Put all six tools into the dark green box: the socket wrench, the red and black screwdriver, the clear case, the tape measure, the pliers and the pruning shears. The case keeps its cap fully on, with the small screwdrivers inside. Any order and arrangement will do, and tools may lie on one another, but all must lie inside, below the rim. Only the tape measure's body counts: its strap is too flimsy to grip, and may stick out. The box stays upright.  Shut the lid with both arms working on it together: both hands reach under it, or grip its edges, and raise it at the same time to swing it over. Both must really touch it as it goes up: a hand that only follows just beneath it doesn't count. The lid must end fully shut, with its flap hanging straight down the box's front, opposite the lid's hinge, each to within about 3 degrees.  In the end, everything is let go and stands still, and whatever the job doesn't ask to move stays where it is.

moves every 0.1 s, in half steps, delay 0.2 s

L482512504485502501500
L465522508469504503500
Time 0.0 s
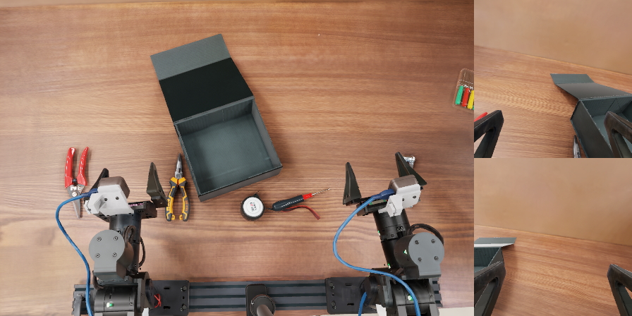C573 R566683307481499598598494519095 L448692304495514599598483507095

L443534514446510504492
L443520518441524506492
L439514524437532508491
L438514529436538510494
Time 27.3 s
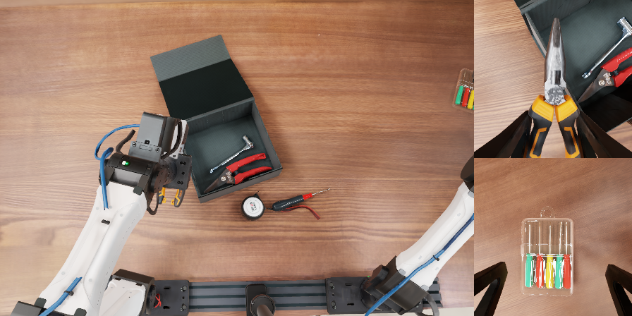C573 R656717366513592538593501464092 L470706310514594532597493477043

L604452590535610492490
L591450576535594490490
L580450563532580489490
L559450540526556489490
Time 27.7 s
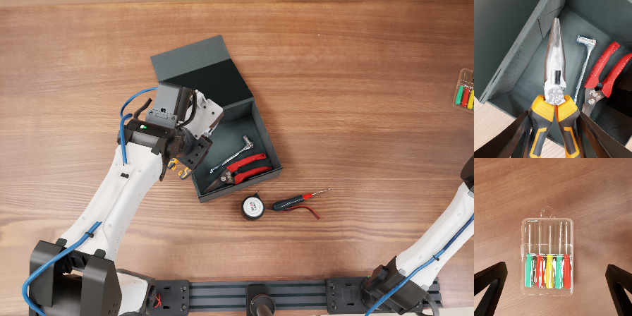C573 R656717366513592538593501464092 L482706323529591529575497434043

L546450528521536488490
L535452521517524488490
L533452520515516488490
L531452521513514489490
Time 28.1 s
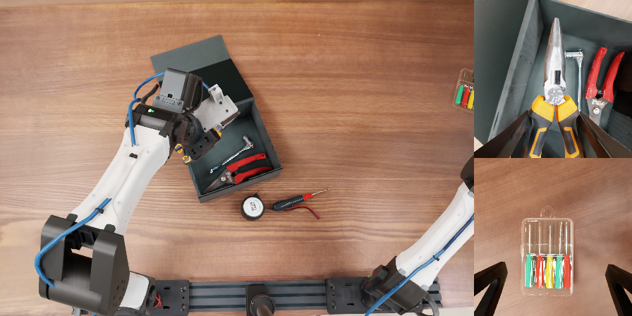C573 R656717366513592538593501464092 L486706327536590526558501419043

L528454520513512489490
L522462515511510490490
L515480505504506492490
L507488502
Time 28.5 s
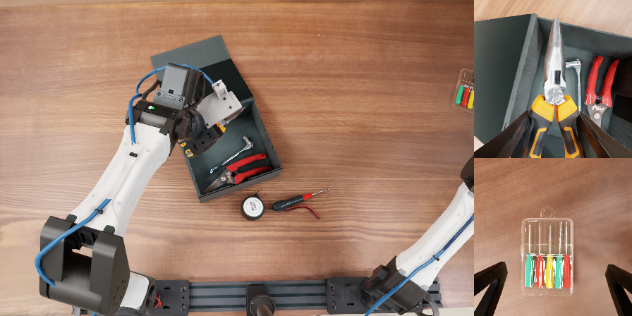C573 R656717366513592538593501464092 L489702330540587528554503416043

L503490503
hold
hold
hold
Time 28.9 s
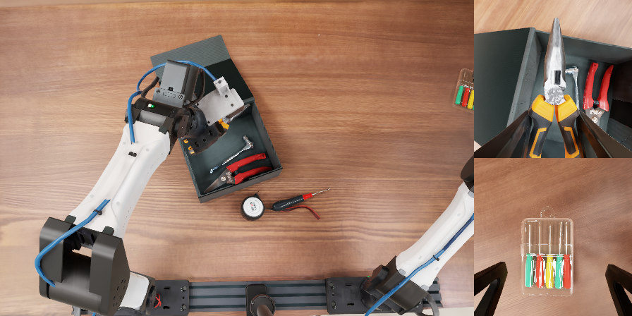C573 R656717366513592538593501464092 L490700330543586529552502415043

hold
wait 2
R492522501 L508516499
R485546501 L518532498
R480572497496502501500 L516556496
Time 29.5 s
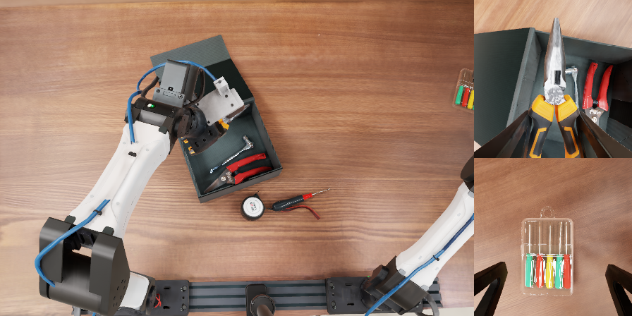C573 R656717366514591538593501464092 L491700330543586529552502415043

R475590496494502502500 L502584487493496505490
R478578499495502504500 L484604478487494507490
R481560500 L477602478487496507490
R491536503 L478602487485496518490
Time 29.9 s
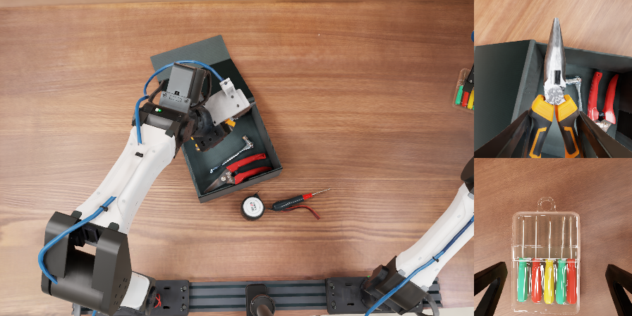C573 R654727365515591538593500464092 L494704332545583532551506414043

R490532501 L480606492481496530490
R490528501 L483606500481496541490
R490528501 L492592507485496546490
R490528501 L498560518494496536490
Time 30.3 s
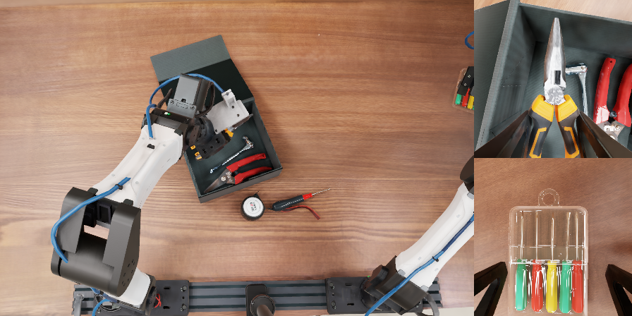C573 R654730365515591539593500464092 L493718331539589525551502414043

R490528501 L497542522499494528490
R490526501 L490526512500494519490
R491526499 L487520505500494513490
R495526498 L485514501499494509490
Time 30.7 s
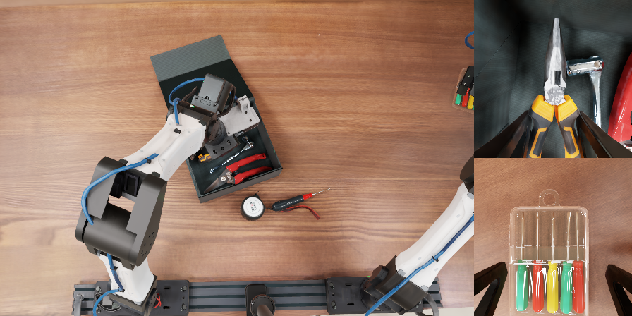C573 R654730365515591539593501463092 L495728333525595520549506413043

R497526497 L487512500499494509490
R499520496 L489512500498494507490
R499510498 L489512500498494507490
L491510499500496506490
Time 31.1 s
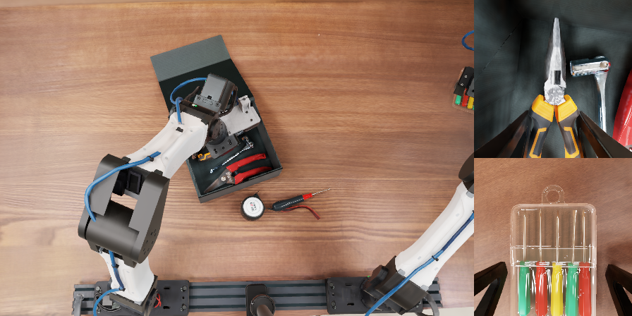C573 R653732365514592538593501463092 L494728333523595521549507413043

L493506498
L497504497
L499504496
L499504496
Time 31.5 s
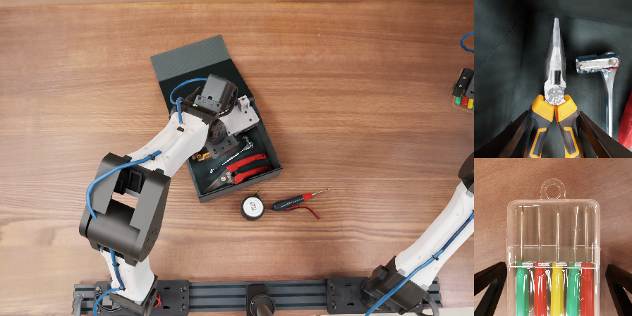C573 R653733365513592537593501463092 L493729333520596521551508414043

L499504496
L499504496
L499504496
L499504496
L499504496
L498504494
L498504494
L499502496
hold
